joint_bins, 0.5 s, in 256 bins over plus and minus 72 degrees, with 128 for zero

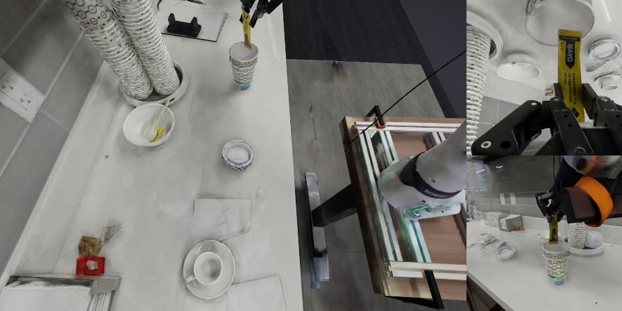R joints -22 21 -36 -97 56 87 -126, 492 -344 233, 40 63 -67, -83 56 3, 26. Camera 496 238 584, 3 -45 -89, -100 -6 -1

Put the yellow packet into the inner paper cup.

129 128 127 128 128 128 129 0
